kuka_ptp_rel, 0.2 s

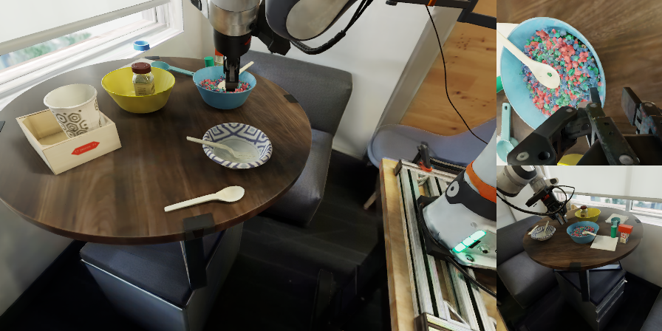R joints 17 8 -15 -124 -33 135 1, 587 -50 106, 15 -41 -90, -38 81 -44, 29. Camera 371 508 379, 19 -72 -67, -94 -34 10

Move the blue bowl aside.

PTP_REL {A1 -0.05, A2 -0.01, A3 0.03, A4 -0.06, A5 0.14, A6 0.14, A7 -0.25}
GRIP(28.8)
